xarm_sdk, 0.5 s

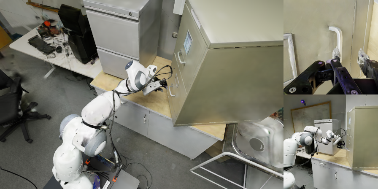R 747 -179 251, 38 -59 -72, -38 61 -70, 32. Camera 108 -355 1104, 50 28 -82, 50 -87 0
arm.set_servo_cartesian([746.6, -178.5, 251.5, -135.8, 0.5, -147.9])
arm.set_gripper_position(326)

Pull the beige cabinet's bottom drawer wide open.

arm.set_servo_cartesian([754.4, -185.1, 256.0, -134.7, -0.2, -146.9])
arm.set_gripper_position(327)
